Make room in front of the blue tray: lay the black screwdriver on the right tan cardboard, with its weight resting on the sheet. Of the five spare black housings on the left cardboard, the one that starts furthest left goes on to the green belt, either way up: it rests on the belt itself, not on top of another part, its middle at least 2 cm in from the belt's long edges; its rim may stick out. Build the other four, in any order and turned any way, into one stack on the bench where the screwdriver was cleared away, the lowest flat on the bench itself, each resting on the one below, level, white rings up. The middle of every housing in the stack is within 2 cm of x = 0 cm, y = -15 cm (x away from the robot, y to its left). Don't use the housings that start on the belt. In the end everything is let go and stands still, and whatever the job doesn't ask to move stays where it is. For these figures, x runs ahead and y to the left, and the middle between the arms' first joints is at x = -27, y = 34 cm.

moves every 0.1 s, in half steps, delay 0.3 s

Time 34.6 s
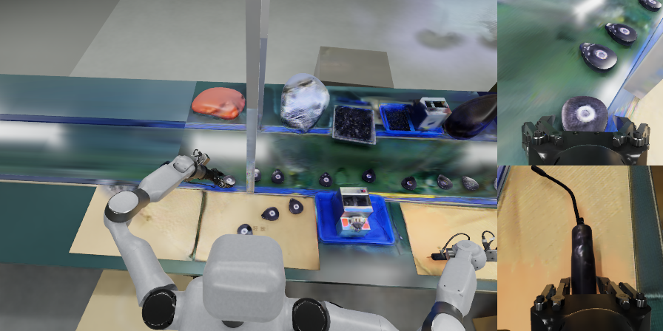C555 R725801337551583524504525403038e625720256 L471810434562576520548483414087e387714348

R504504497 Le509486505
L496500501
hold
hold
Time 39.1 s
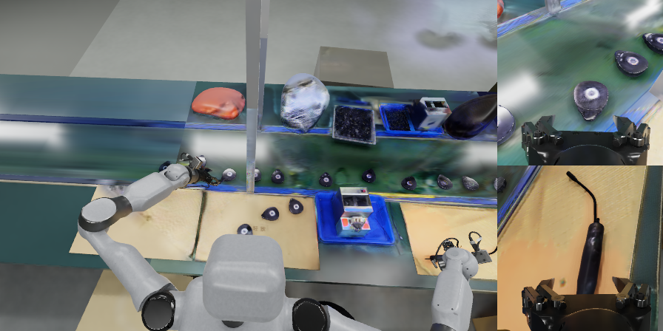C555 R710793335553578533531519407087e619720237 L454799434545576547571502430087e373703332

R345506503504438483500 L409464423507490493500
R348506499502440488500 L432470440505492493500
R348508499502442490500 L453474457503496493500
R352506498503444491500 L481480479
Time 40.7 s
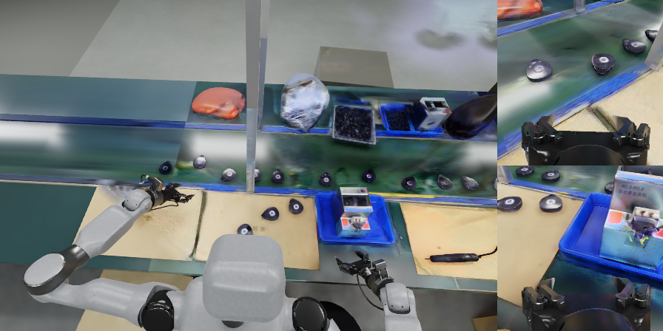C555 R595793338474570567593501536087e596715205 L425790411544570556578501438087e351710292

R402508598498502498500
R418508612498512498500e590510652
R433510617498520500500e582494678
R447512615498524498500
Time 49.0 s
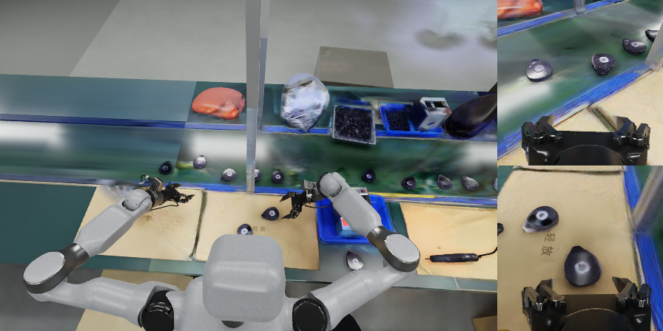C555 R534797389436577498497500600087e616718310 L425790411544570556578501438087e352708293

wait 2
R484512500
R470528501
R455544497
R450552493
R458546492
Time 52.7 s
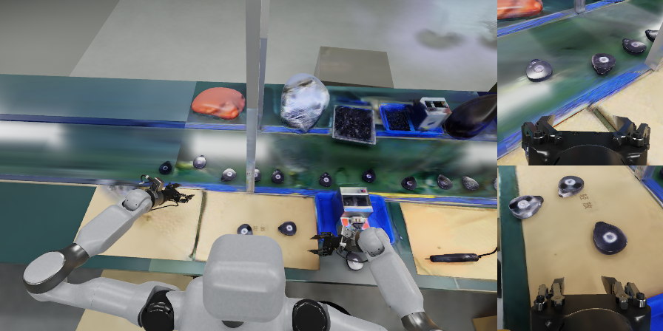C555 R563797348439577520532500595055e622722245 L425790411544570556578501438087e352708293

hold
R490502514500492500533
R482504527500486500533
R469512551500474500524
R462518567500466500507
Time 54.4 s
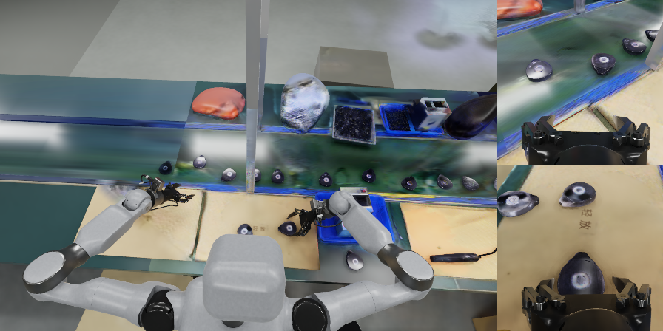C555 R543807371436577494490499599087e622719296 L425790411544570556578501438087e352708293

R502504498498500500467
R502506498498502500467
R502504500500502500476
R502502500500500500485
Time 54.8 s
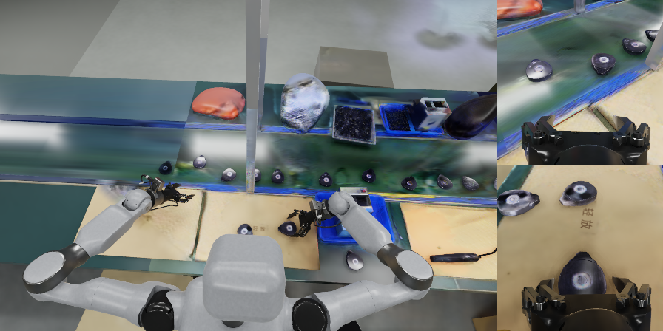C555 R543808371436577494490499599083e622719296 L425790411544570556578501438087e352708293

R502502500500500500485
R502502500500500500485
R504480497
R507458495
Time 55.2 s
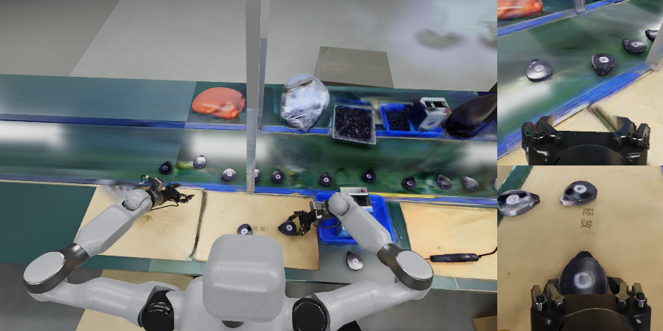C555 R543808371436577494490499600070e622719295 L425790411544570556578501438087e352708293

R529442467502512500490
R551438438502522502490
R571460406500530502490
R572476400500530502490
R582488401500532500490
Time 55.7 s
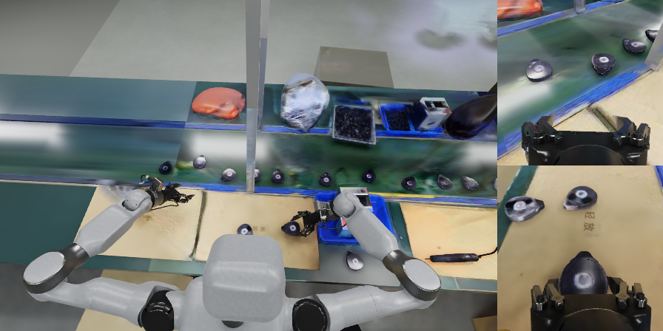C555 R548801366436577498496500600070e624718285 L425790411544570556578501438087e352708293

R590488411502534500490
R602490426502536500490
R612492436502536500490
R623494459502534500490
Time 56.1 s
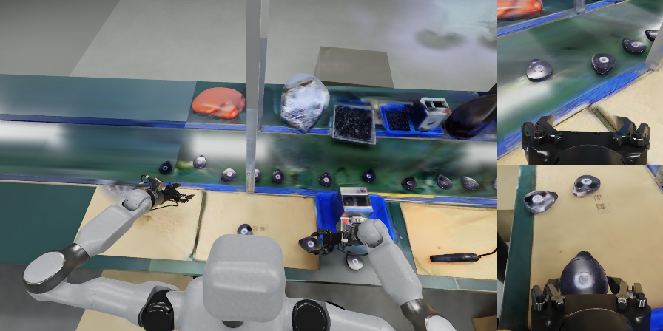C555 R566797346438577512520501598070e623722250 L425790411544570556578501438087e352708293

R636498475502536500490
R636504489502536500490e483482470
R633510494500534500490e492478487
R599522497500524500490
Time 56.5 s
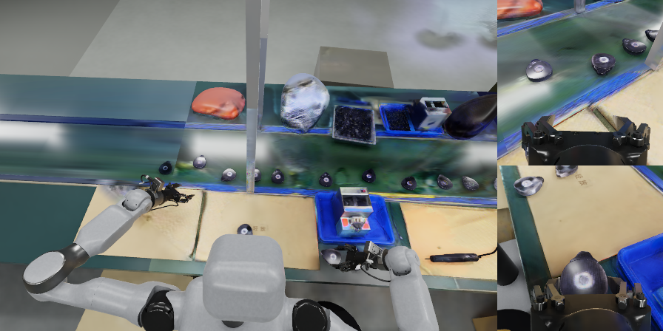C555 R588797335443577527543500590070e615725227 L425790411544570556578501438087e352708293

R566530498500516500490
R528530498500508500490
R510522502
R500514502e505486507
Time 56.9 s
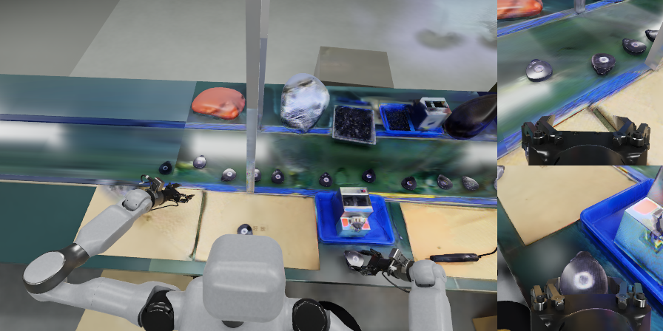C555 R611800333449577538560500580070e613722224 L425790411544570556578501438087e352708293

R500508502e505484509
hold
hold
hold
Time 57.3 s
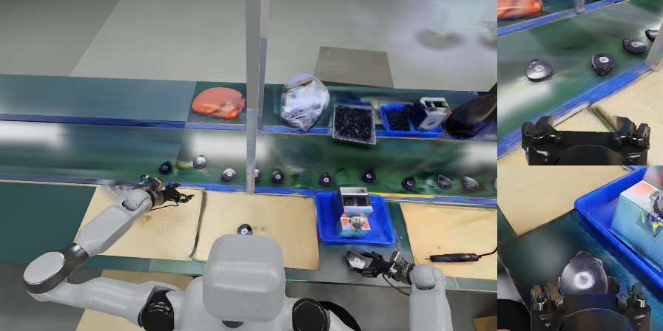C555 R613805333450577540562500578070e613721224 L425790411544570556578501438087e352708293

hold
R502500502500500500518
R502498500500500500518
R502478498500500500516
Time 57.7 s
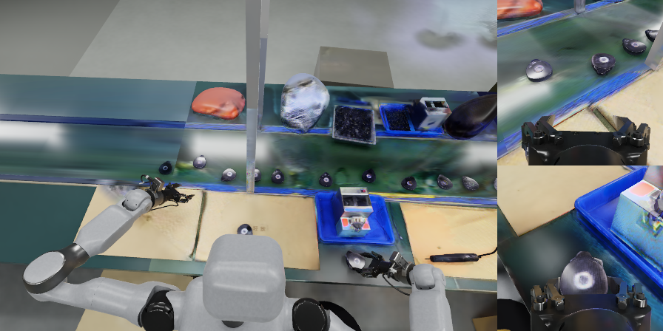C555 R613805333450577540562500578070e613721225 L425790411544570556578501438087e352708293

R502458498500500500505
R462450518
R423454536
R384472548
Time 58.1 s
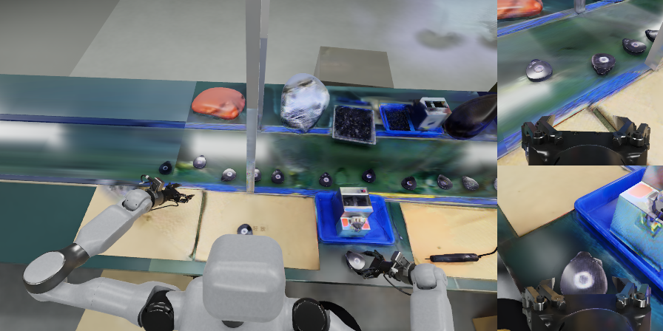C555 R613802333450577540562500578086e613720224 L425790411544570556578501438087e352708293

R372488552500498502500
R361496545
R360498539500498502500
R361498533
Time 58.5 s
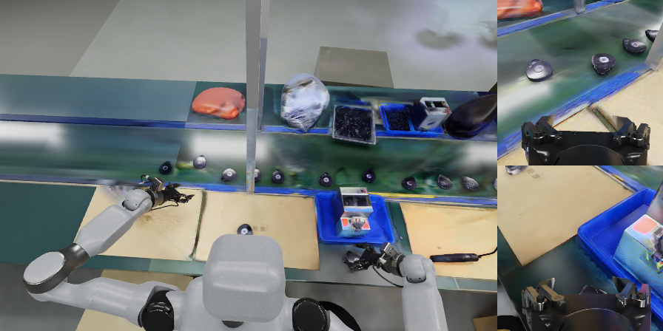C555 R599796340452577541564500577087e613720224 L425790411544570556578501438087e352708293

R359498530
R358498526500498502500
R358498524
R357500518500498500500
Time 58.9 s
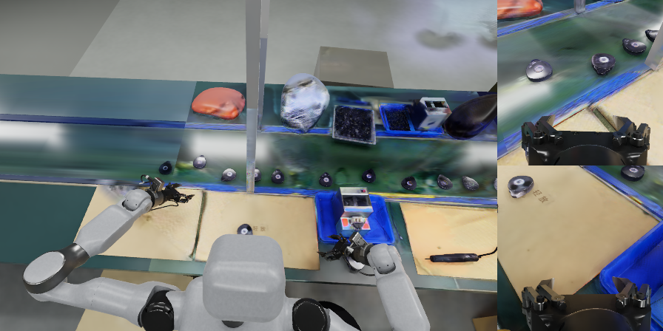C555 R574796349452577541565500576087e616721230 L425790411544570556578501438087e352708293

R359500517
R356500514498498502500e531486623
R361500515
R362502513
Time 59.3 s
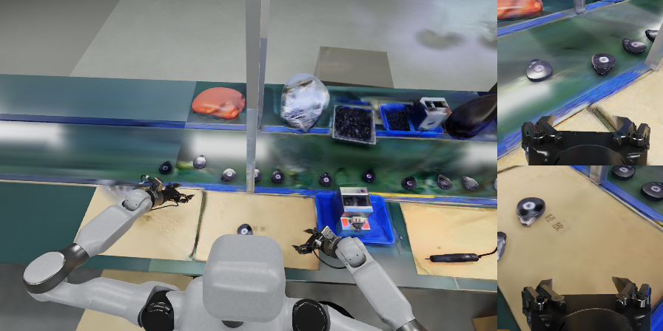C555 R547796356453577543566499575087e622722245 L425790411544570556578501438087e352708293

R364502513500498500500
R368502512
R374502511
R403500513500498500500
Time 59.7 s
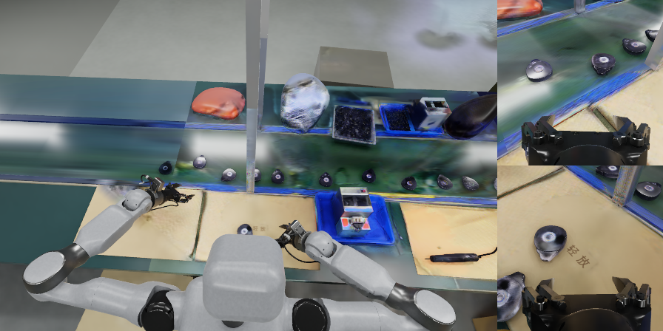C555 R520796361452577543567500574087e625719274 L425790411544570556578501438087e352708293

R431500511e453472606
R467500507e472472557
R492500503
hold
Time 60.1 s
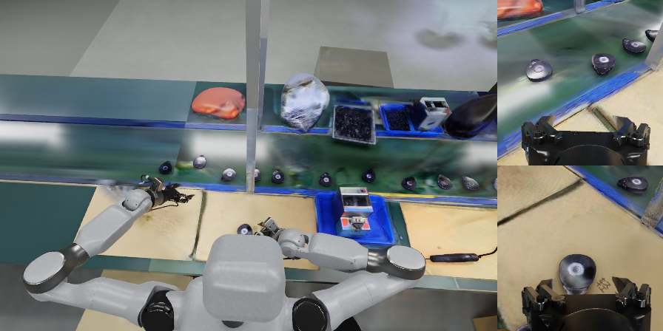C555 R498796364452577543567500574087e619718305 L425790411544570556578501438087e352708293

hold
R497516505
R491532509
R488548512
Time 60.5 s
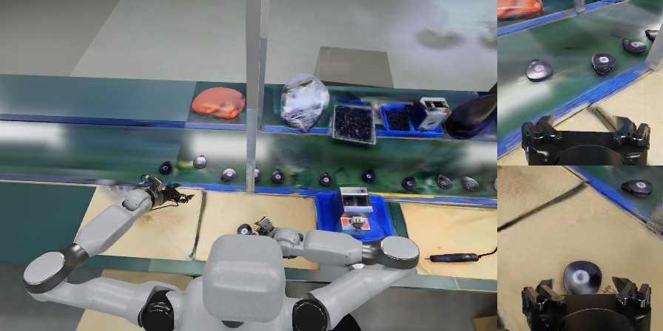C555 R496796364452577543567500575087e615715311 L425790411544570556578501438087e352708293

R486554516e471500547
R490546512e474494540
R495534509
R497516507
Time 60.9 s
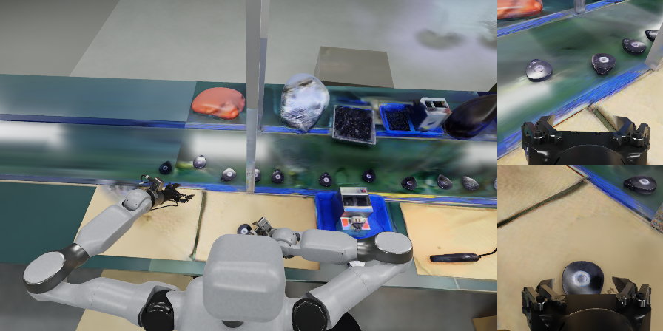C555 R493802367452576543567500575087e613717315 L425790411544570556578501438087e352708293

R500510502
hold
hold
hold
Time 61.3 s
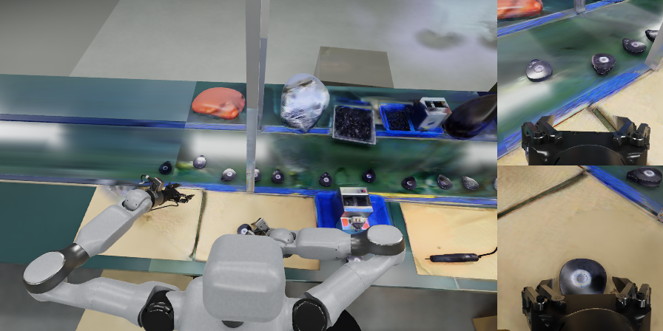C555 R492808368452577543567500575087e610717320 L425790411544570556578501438087e352708293

hold
R500500498500502500467
R500500498500502500467
R497500496500500500476
R497498496500500500486
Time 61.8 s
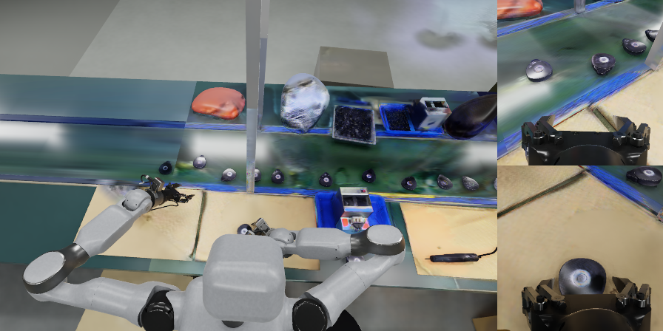C555 R492808369452577543567500574083e610717320 L425790411544570556578501438087e352708293

R497498496500500500486e495488505
R500498498500500500486e497488505
R504478501
R506456501
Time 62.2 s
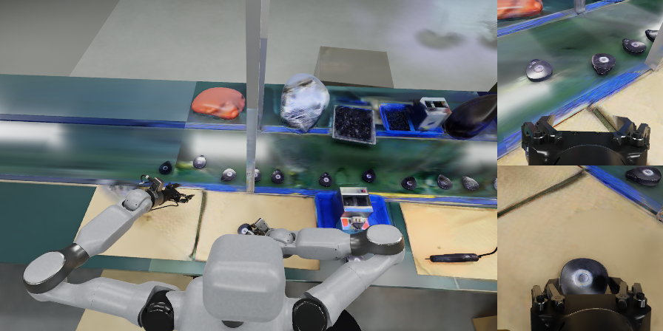C555 R492808368453577543567500574069e610716321 L425790411544570556578501438087e352708293

R541440492502494502490
R580440480503488504490
R615462472503490504490e575490317
R622478467505488503490e558518297
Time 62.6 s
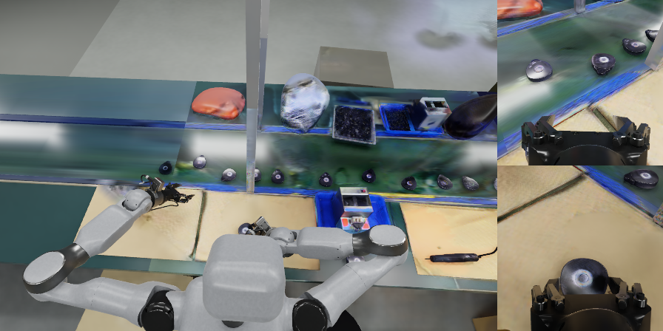C555 R494803367452577542566500575069e612714315 L425790411544570556578501438087e352708293

R628490464502488502490
R629490468501490504490
R632490474501494504490
R634490476503498504490
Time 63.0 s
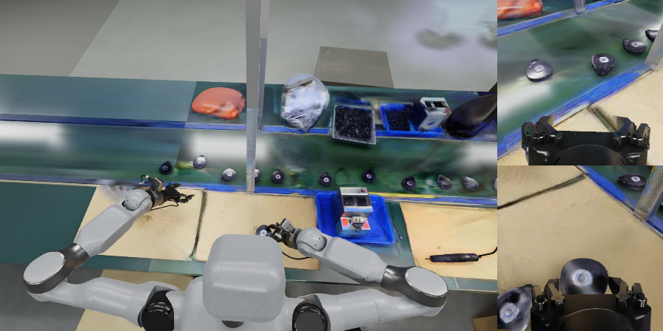C555 R516796360446575538557500582069e624715280 L425790411544570556578501438087e352708293

R632486478
R634490476
R634492474502508500490e465506416
R636494473500512500490e467496430
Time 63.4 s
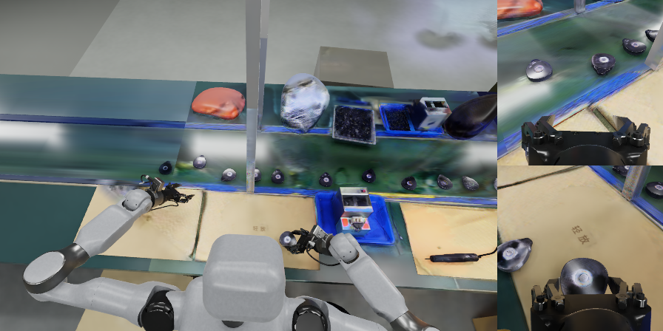C555 R542795353443574535552500586069e622729245 L425790411544570556578501438087e352708293

R635496469498514498490
R637496471500518498490
R635494471500522498490
R635496471500524498490
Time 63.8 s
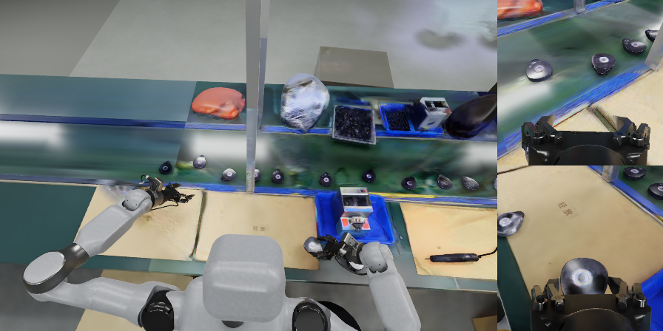C555 R568793346444574537556500583069e614732228 L425790411544570556578501438087e352708293

R629500472500522498490
R625506471498522498490e489480481
R592520480500516498490e497476490
R561532487500510498490
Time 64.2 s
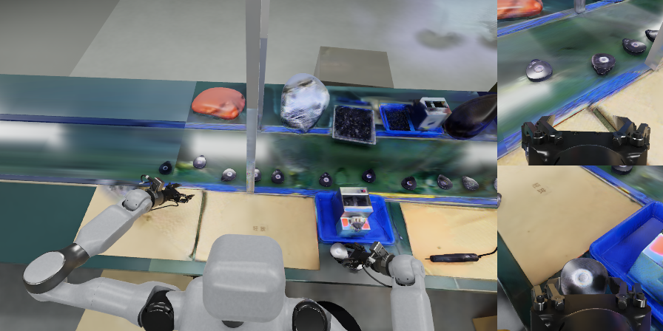C555 R595793339452576543567500574069e609732219 L425790411544570556578501438087e352708293

R523532494
R508526499
R498516502
R497510505
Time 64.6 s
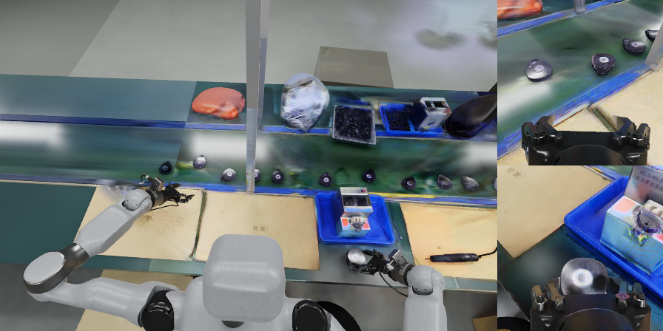C555 R611797335457577547574500567069e607729217 L425790411544570556578501438087e352708293

R497504507e505490503
R497502507e505490503
hold
R499498504
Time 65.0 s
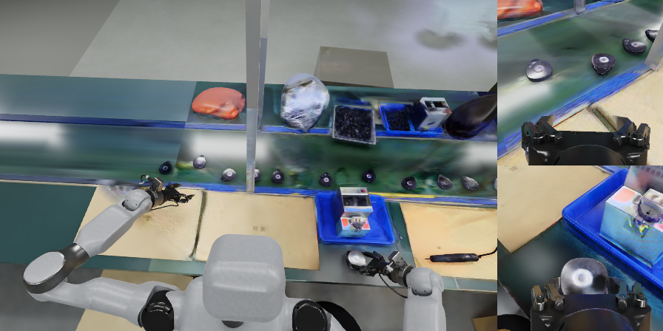C555 R612800334458577547574500567069e608729217 L425790411544570556578501438087e352708293

R499498504
R499498504
R501498504
hold
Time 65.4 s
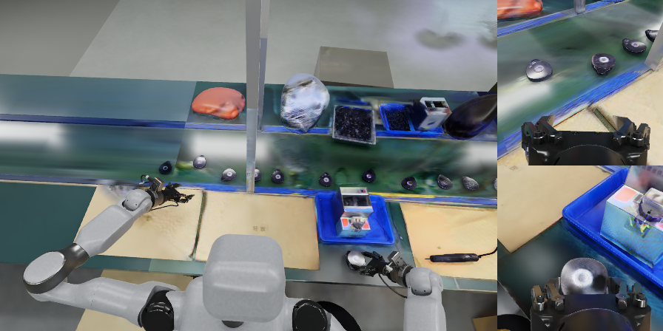C555 R612801334457577547574500567069e608728217 L425790411544570556578501438087e352708293

hold
hold
hold
R498500500500500500519
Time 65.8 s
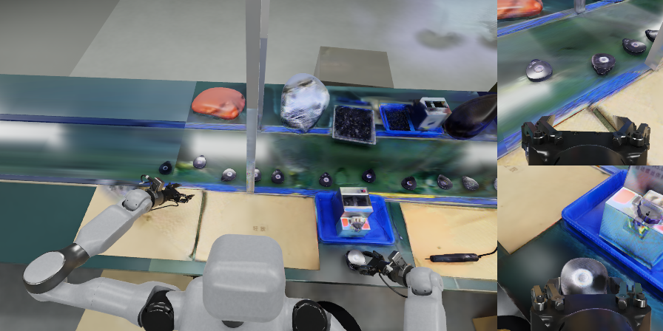C555 R612800335457577547574500567069e608728218 L425790411544570556578501438087e352708293

R498500500500500500519
R500480498500500500516
R501460496500500500505
R461452496500478498500
R417458497497456496500e525466531
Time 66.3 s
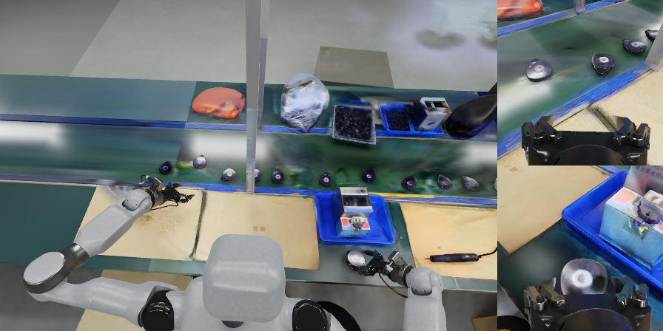C555 R612800335457577547574500567085e608728218 L425790411544570556578501438087e352708293

R381478502495440493500e538458553
R371496501495434493500
R365504500497430492500
R369504502499428492500
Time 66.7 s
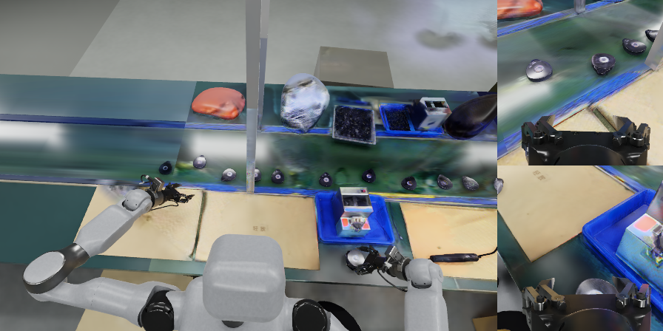C555 R601792334450578537559500581087e611725222 L425790411544570556578501438087e352708293

R370504499499426492500
R377506501499426492500e540486629
R383506500501426492500
R387506499501426494500
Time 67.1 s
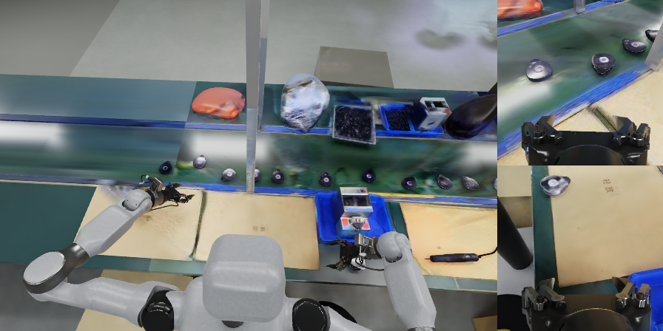C555 R575792335443582508513500599087e620721240 L425790411544570556578501438087e352708293

R392504498503426493500
R399504501503426493500
R403504501503426495500
R408504504505428495500
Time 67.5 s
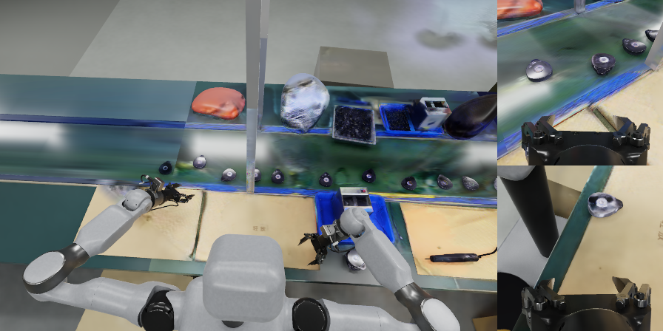C555 R551794335451584479461500592087e625720269 L425790411544570556578501438087e352708293

R412504505506428497500e436464664
R412502507506426497500e417450660
R420506508505428495500
R418506506506430497500
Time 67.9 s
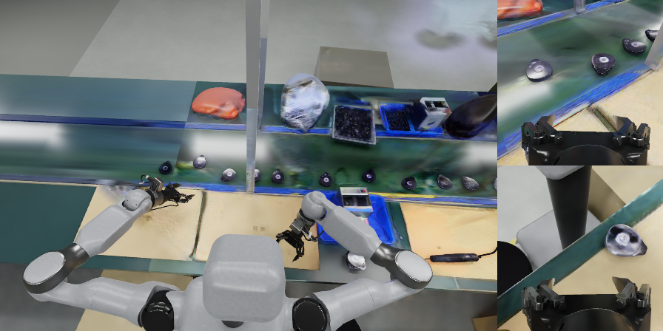C555 R531795335470587460420500559087e619719303 L425790411544570556578501438087e352708293

R420506506506432499500e382458613
R424504507506434499500e375452598
R442504507504450499500
R457504507504462499500
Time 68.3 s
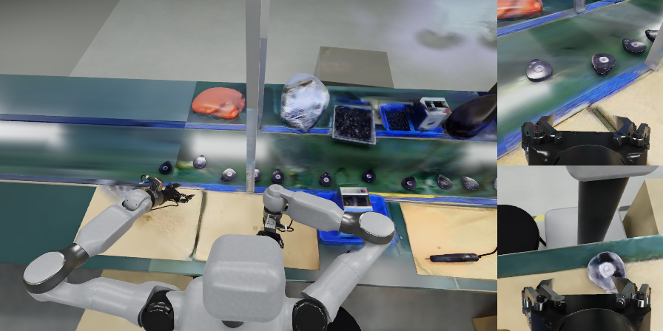C555 R514796335494589454401499511087e599712332 L425790411544570556578501438087e352708293

R479502505502482500500e456474519
R490500502e481474505
R505500505
hold
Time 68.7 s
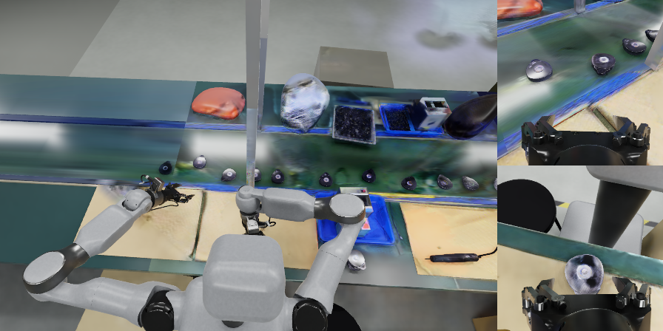C555 R503796336510590457403500477087e581706345 L425790411544570556578501438087e352708293

hold
R501516494
R502532488
R507546477e490488502
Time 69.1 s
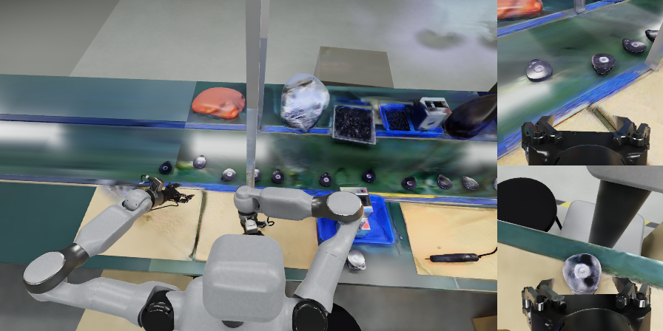C555 R503796336510590457403500476087e579703346 L425790411544570556578501438087e352708293

R506550473e484478502
R511540480
R507530483
R502516490e492492501
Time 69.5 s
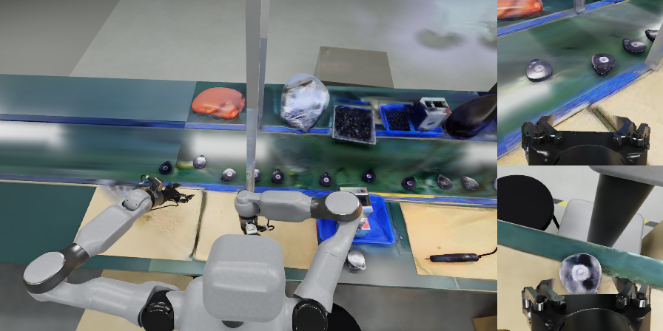C555 R503803334509590457403499477087e578703346 L425790411544570556578501438087e352708293

R501506494e492486501
hold
hold
hold
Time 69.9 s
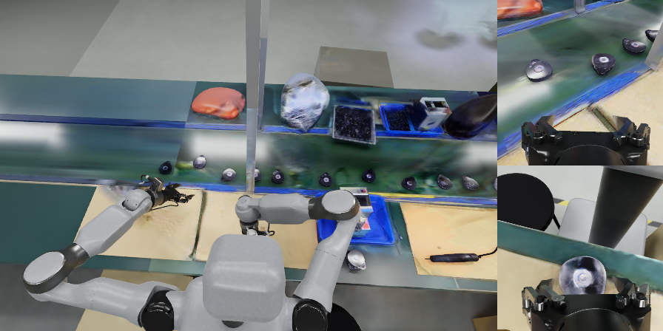C555 R504808332510590457403500477087e576702347 L425790411544570556578501438087e352708293

hold
R500500498500500500467
R500500498500500500467
R500500498500500500476
R500500500500500500485e494484499
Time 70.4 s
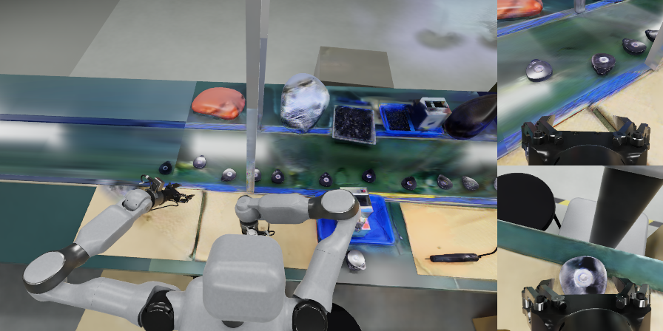C555 R504808332510590457403500477083e576701347 L425790411544570556578501438087e352708293

R500500500500500500485e490478500
R502500502500500500485
R504480501
R504458501500504500490
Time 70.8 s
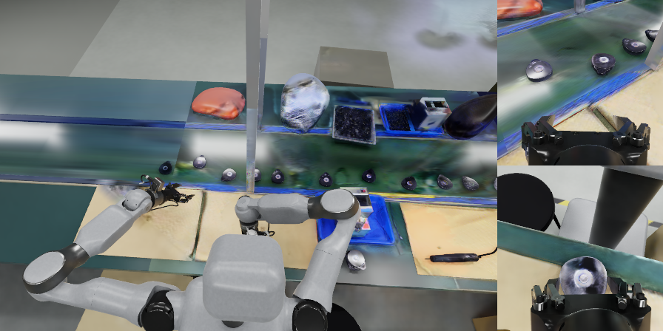C555 R504808331510590457403500477069e575700347 L425790411544570556578501438087e352708293

R529446504502528502490e549442452
R557446503502552502490e593440421
R581462504502568498490
R581476498500572500490
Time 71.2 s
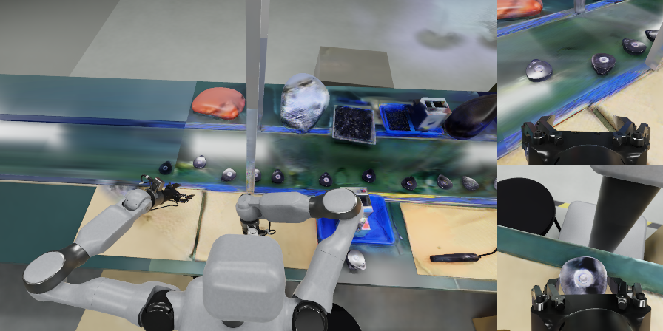C555 R505803331508590456402500481069e579696343 L425790411544570556578501438087e352708293

R585486497500572500490
R583490500500572502490
R583490500500572502490
R585490499500574502490e581540340
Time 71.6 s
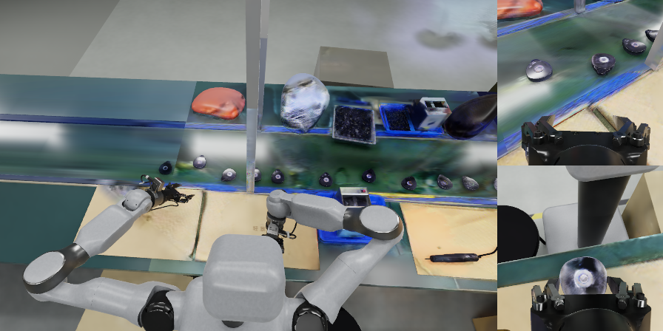C555 R521796332488590458404500529069e601691323 L425790411544570556578501438087e352708293

R585490501500572502490e567566330
R587490503502572502490
R590490507502574502490
R588488507503574504490
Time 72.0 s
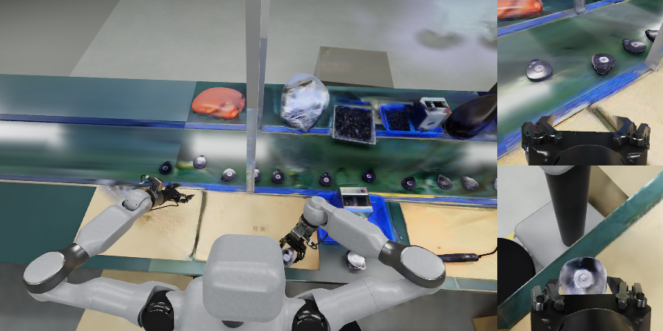C555 R539794332469590470432501573069e620700291 L425790411544570556578501438087e352708293

R595488512505572503490
R611488511504574499490
R623492510502576498490
R627492509502574500490
